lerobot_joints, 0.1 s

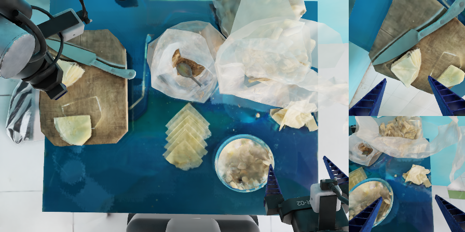R joints 47 -22 14 -143 -7 31 -87, 246 -215 93, 80 14 -58, 16 -99 -1, 103. L joints -53 50 -35 -80 62 95 111, 429 269 105, 1 -2 -100, -80 -60 0, 81. Camera 305 -2 870, 4 4 -100, 1 -100 -4
{"right_j1.pos": 46.8, "right_j2.pos": -21.9, "right_j3.pos": 13.9, "right_j4.pos": -143.0, "right_j5.pos": -7.5, "right_j6.pos": 31.1, "right_j7.pos": -87.0, "right_grip.pos": 100, "left_j1.pos": -53.1, "left_j2.pos": 49.7, "left_j3.pos": -35.0, "left_j4.pos": -80.0, "left_j5.pos": 62.1, "left_j6.pos": 94.9, "left_j7.pos": 111.5, "left_grip.pos": 79}

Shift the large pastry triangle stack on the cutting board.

{"right_j1.pos": 46.8, "right_j2.pos": -21.9, "right_j3.pos": 13.9, "right_j4.pos": -143.0, "right_j5.pos": -7.5, "right_j6.pos": 31.1, "right_j7.pos": -87.0, "right_grip.pos": 100, "left_j1.pos": -52.2, "left_j2.pos": 48.8, "left_j3.pos": -35.1, "left_j4.pos": -79.1, "left_j5.pos": 61.1, "left_j6.pos": 93.8, "left_j7.pos": 108.2, "left_grip.pos": 79}
